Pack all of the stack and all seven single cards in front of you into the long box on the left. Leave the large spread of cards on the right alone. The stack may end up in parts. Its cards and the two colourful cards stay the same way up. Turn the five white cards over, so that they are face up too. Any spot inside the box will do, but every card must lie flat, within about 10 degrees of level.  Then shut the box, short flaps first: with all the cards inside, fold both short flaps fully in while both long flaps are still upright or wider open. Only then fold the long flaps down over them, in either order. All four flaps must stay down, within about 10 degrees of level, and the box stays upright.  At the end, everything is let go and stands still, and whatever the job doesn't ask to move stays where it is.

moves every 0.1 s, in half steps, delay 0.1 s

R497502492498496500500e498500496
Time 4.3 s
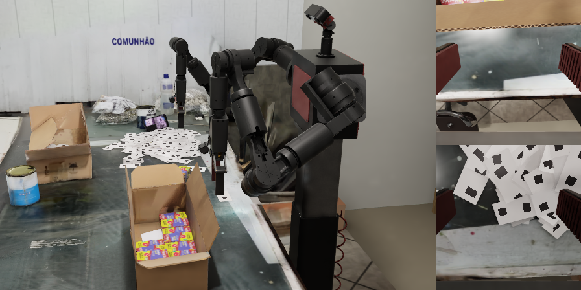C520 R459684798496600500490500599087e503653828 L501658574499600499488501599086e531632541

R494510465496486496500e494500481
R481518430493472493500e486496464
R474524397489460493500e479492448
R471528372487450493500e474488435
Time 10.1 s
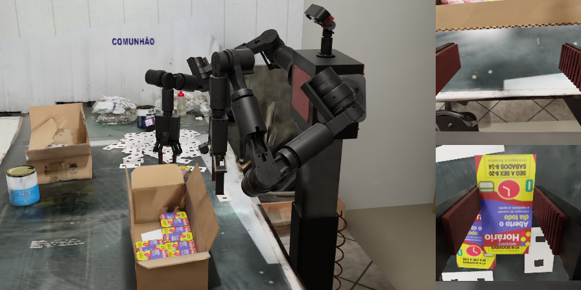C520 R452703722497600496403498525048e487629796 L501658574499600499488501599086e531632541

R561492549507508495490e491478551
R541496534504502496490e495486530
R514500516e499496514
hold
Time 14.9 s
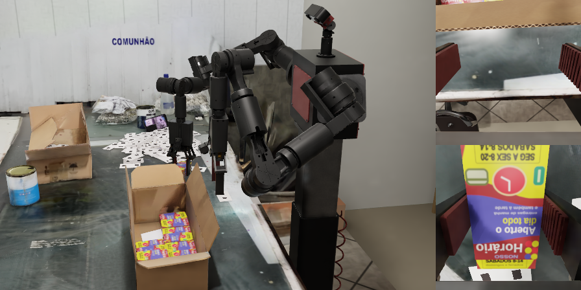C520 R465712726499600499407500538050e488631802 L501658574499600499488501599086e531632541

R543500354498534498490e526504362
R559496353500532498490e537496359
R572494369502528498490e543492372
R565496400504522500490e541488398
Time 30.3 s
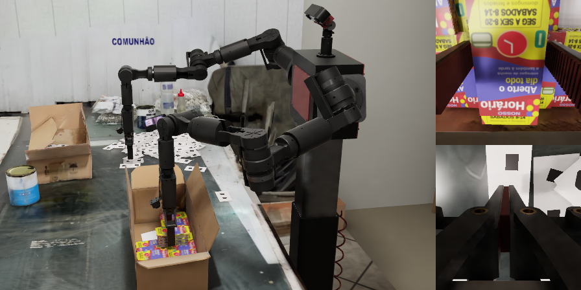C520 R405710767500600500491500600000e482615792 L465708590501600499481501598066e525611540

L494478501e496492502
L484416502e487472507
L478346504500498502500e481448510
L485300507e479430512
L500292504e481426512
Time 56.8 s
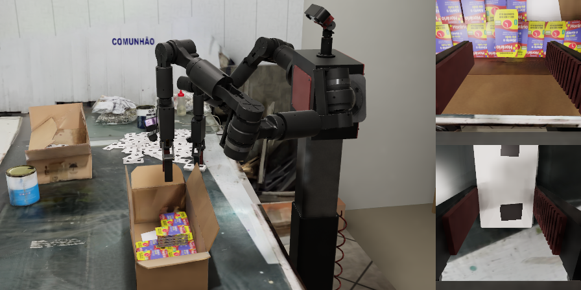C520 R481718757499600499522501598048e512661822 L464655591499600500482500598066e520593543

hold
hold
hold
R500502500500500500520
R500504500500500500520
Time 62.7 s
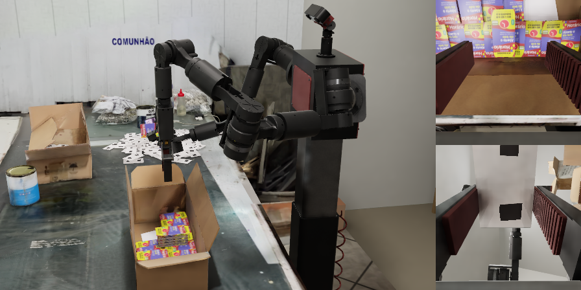C520 R446650688498465406509593465049e526669777 L463655595500600505485495599066e519595545

L448502748579524498500e461572562
L445484778593520497500e462592577
L444468768597510496500e471606584
L442464731593498491500e483608585
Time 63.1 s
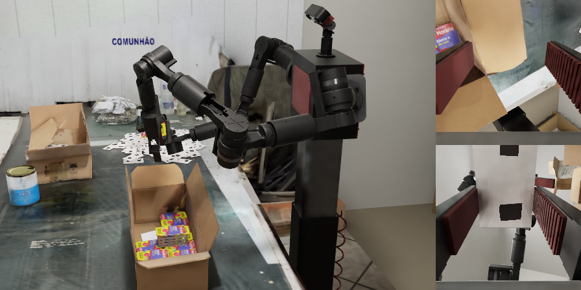C520 R446650688498465406509593465049e526669777 L450652653505575566501434575066e512612559

L440474677582488488500e496600576
L448490617560486488500e504578563
L465502565535490490500e504548541
L489504527515496493500e502520518
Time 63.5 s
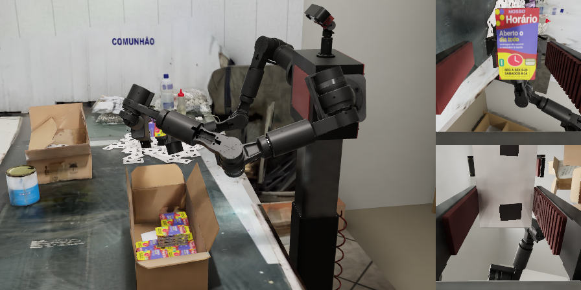C520 R446650688498465406509593465049e526669777 L440648679503540592493409540066e511627570

L497502506
hold
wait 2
L500506522e497502512
L501520564e494508536
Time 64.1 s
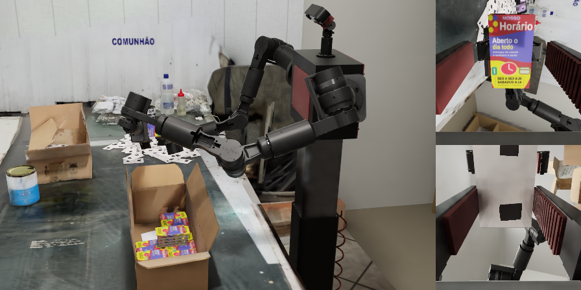C520 R446650688498465406509593465049e526669777 L439648682502536593491407536066e511630573

L505524573e494510542
L504512541e496504524
L503504510
hold
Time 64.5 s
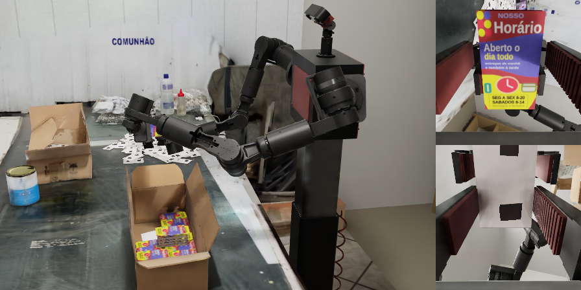C520 R446650688498465406509593465049e526669777 L440652692503536593491407536066e511631579

hold
hold
L498500500498500500472
L500500500500500500472
L500498500500500500479
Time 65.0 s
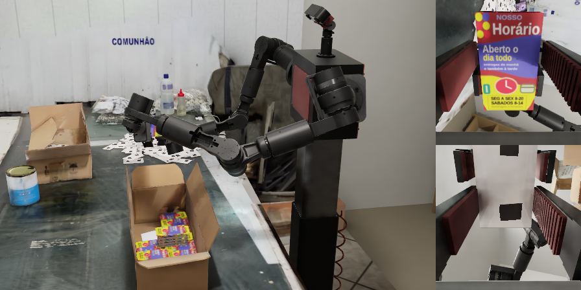C520 R446650688498465406509593465049e526669777 L439652692503536593491407536054e511631579

L500500500500500500491
L500500500500500500491
L500500500500500500490
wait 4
R500502500500500500537
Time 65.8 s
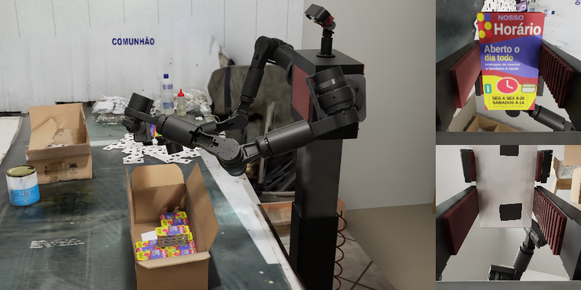C520 R446650688498465406509593465049e526669777 L439652692503536593491407536049e510631579

R500502502500500500537
R500500502500500498529
R500500502500500500510
Re499504514
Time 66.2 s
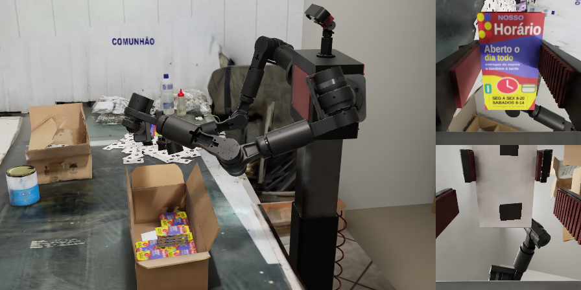C520 R446650688498465406509593465084e527669777 L439652692503536593491407536049e510631579

Re501504514
hold
hold
hold
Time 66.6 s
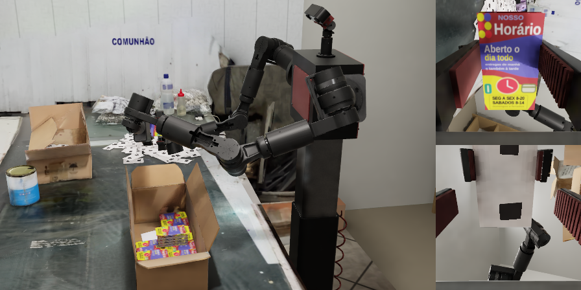C520 R446650688498465406509593465084e527669778 L439652692503536593491407536049e510630578

L508500497496502500490e498494498
L528502483482508500490e493476491
L550506459466516503490e486454484
L562510428449520505490e482434480
L562518390433516503490e483422474
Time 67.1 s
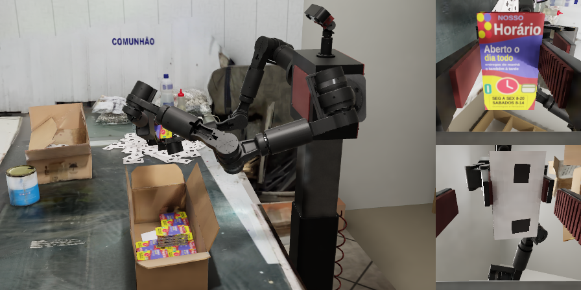C520 R446650688498465406509593465084e527669778 L447653686510552585493415553049e509624576

L549520352423508504490e487414469
L533514318419498508490e494412465
L519498297419488510490e500416464
L511480296425482510490e503422468
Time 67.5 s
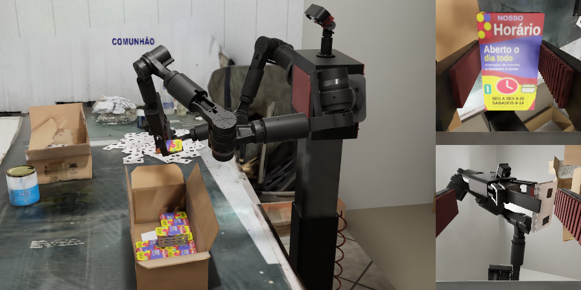C520 R446650688498465406509593465084e527669778 L457658653510590543495457590049e506608570

L507470316435480509490e507434473
L505466356451482509490e508452481
L503474412471488507490e505472486
L499490466490496503490e503488494
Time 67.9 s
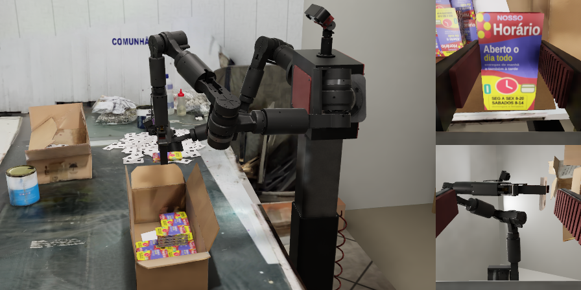C520 R446650688498465406509593465084e527669778 L459652619501600503484497599049e507596565

L499498492
hold
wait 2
L494524501e500512500
L483590504498498500490e503540494
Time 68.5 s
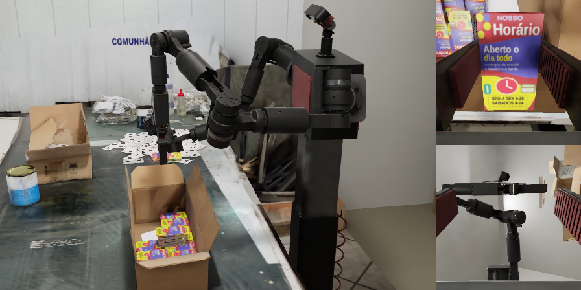C520 R446650688498465406509593465084e527669778 L458652616500600500482500598049e508598564

L481666504498496500490e509574487
L492716499e520598480
L511728495e529602477
L529698491500502498490e530586479
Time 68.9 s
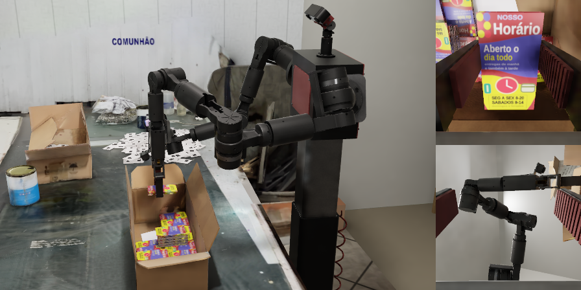C520 R446650688498465406509593465084e527669778 L454686617499600500480500598049e510609562

L529630493e524556484
L517556496e511524495
L504512498
hold
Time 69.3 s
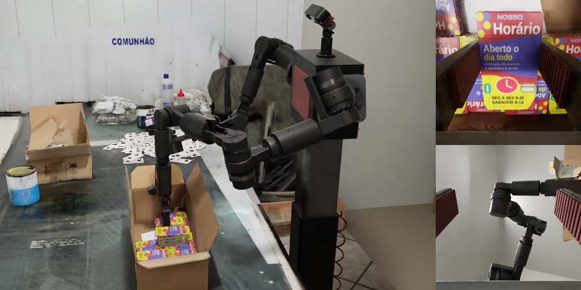C520 R446650688498465406509593465084e527669778 L459709615500600499481501598049e514619559

hold
hold
R500500500500500500460 L500502500500500500520
R500500500500500500460 L500502500500500500520
R500500500500500500460 L500500500500500500517
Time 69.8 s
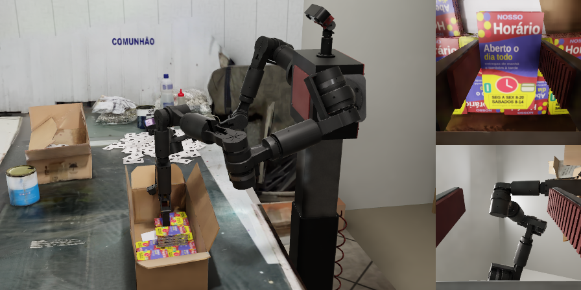C520 R446650688498465406509593465065e527669778 L458709615500600499481501598056e514619559

R500500500500500500460 L500500500500500500506
R500500500500500500464
R500500500500500500478
hold
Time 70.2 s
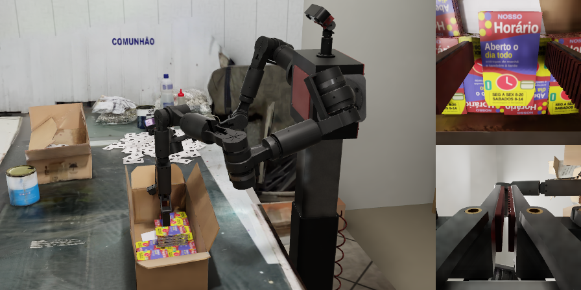C520 R446650688498465406509593465002e527669778 L458709615500600499481501598066e514619559

hold
hold
L494474501e493488505
L484410502e483460512
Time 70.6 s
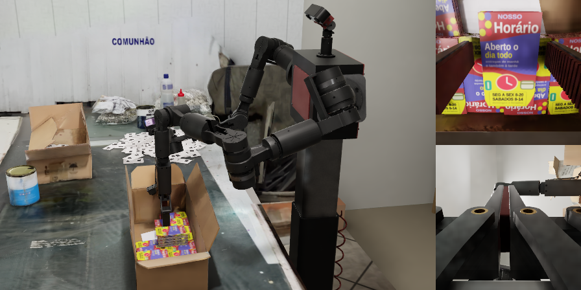C520 R446650688498465406509593465000e527669778 L458708615500600499481501598066e514618559

L475334506498498500500e472428519
L483282506e469404525
L500270504e478398520
L512300499504502502500e487410513
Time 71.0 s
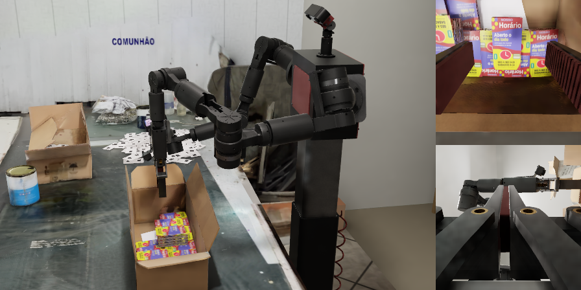C520 R446650688498465406509593465000e527669778 L457674616501600498481502598066e509605563

L516372498e495442506
L506446501e498476504
L500488500
hold
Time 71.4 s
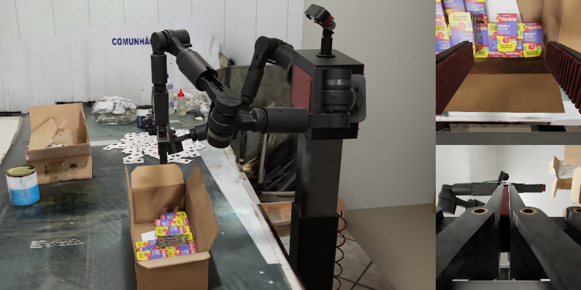C520 R446650688498465406509593465000e526669778 L458651616500600500482500598066e508594564

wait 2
R503506488506496499500e496498502
R515524455524488500500e485494511
R528550420546482505500e474490521
R531576409565482509500e463486530
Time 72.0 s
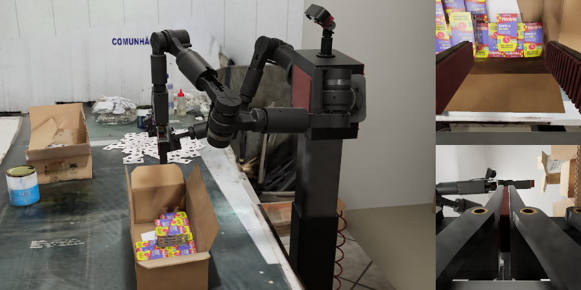C520 R448654682503476403512597477000e524668780 L458651616500600500482500598066e508594564

R524598418575488516500e456480536
R506606440576498524500e454476539
R487598469569506529500e454474541
R473576489557508532500e458474540
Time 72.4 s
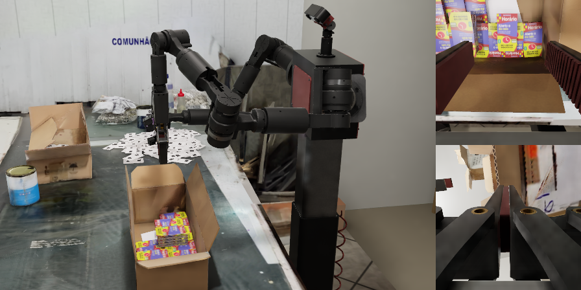C520 R451675667507529405503595530000e516664787 L458651616500600500482500598066e508594564

R470550501541508530500e465476531
R479526504522506520500e480486520
R492508503507502509500e493494509
hold
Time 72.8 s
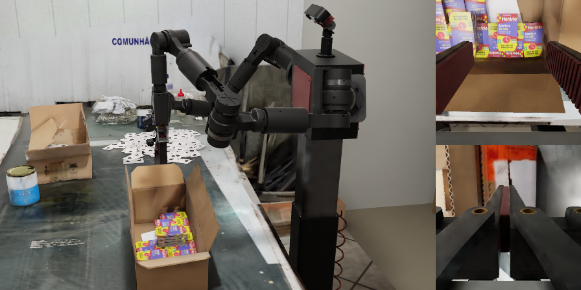C520 R446683666495552415490585552000e509660793 L458651616500600500482500598066e508594564

hold
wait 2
L499502494500498500500e502504496
L494506475504490498500e508514483
L489514449510476497500e516526461
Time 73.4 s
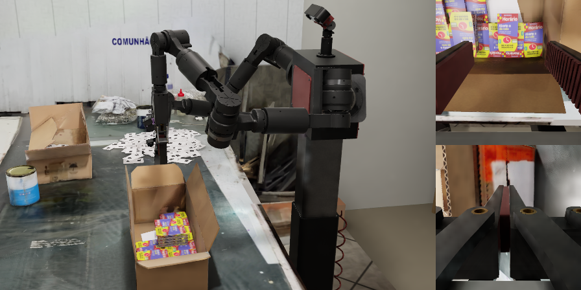C520 R446683666495552415490584553000e509660793 L458651615500600500481500598066e508595563

L484522418513462495500e528538443
L485530388515454495500e539546430
L490534358517444496500e553550417
L497536329515436495500e565546410
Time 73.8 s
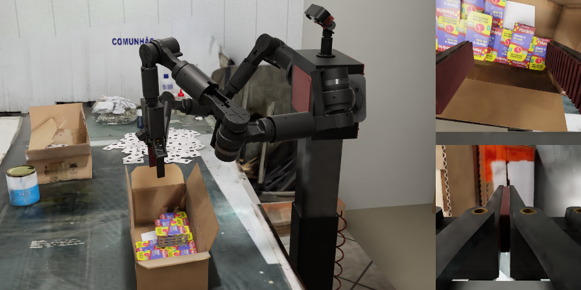C520 R446684666495552415490584553000e509660793 L455656597501599511453491588066e515602552

L512534304513432493500e578540409
L528528286511428493500e588530410
L547522280507426495500e595520415
L563510275502426496500e599510420
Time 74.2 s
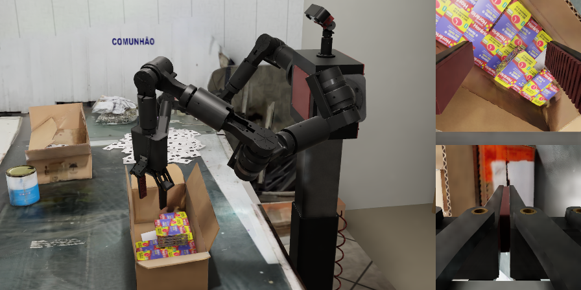C520 R446684666495552415490584553000e509660793 L458662556497598519416487553066e530610534

L577498283500430498500e598498430
L585486300498436500500e592488441
L587476322496444500500e583480452
L582472350496452500500e570474463
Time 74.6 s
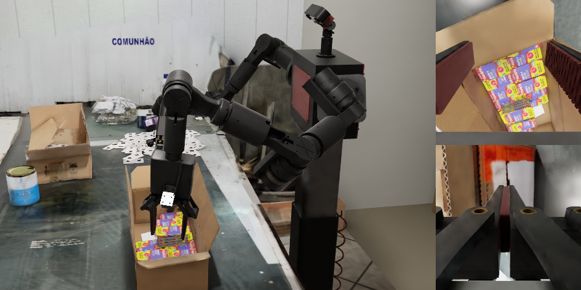C520 R446684666495552415490584553000e509660793 L473661513489598516401488506066e549610520

L570472383496460500500e557474474
L555474415496472500500e542480482
L533484451496484500500e523488490
L512494481498494500500e510496497
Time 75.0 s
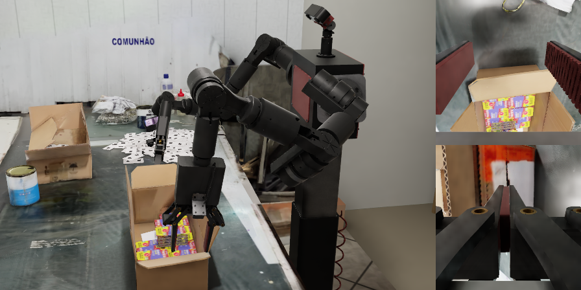C520 R446684666495552415490584553000e509660793 L486656491486598510403488481066e560605515

L502498496
hold
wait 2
L489522509506504503500e500514502
L462578536519512512500e497548508
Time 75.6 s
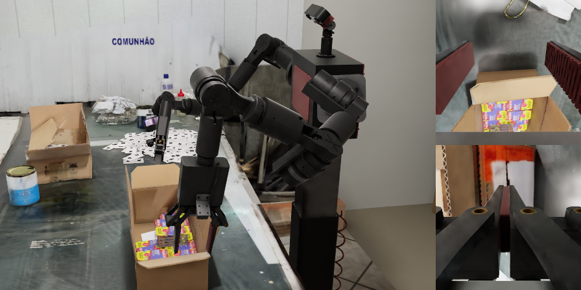C520 R446684666495552415490584553000e509660793 L487655489485598510403487480066e561607514

L443638565532518519500e501588514
L450672577540516522500e510606521
L471664569536508520500e520602524
L491612545525502513500e518570518
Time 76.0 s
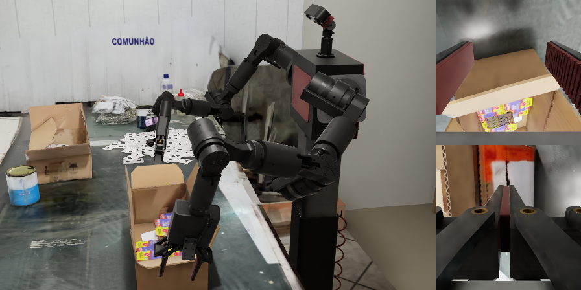C520 R446684666495552415490584553000e509660793 L477682501474591533404477488066e561620517

L500550520512500505500e511532509
L502510504
hold
hold
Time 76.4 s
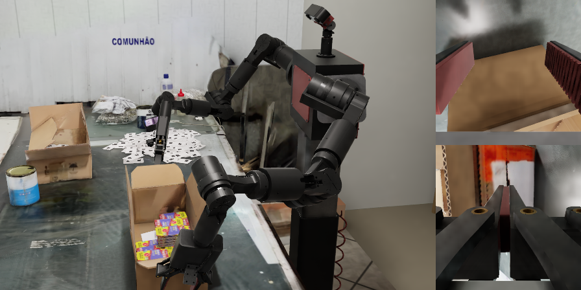C520 R446684666495552415490584553000e509660793 L476693506471587541404474486066e563628519

hold
R501494492 L497490506502500502460
R504488484 L497480512504500504460
R504484478 L497476514504502504460
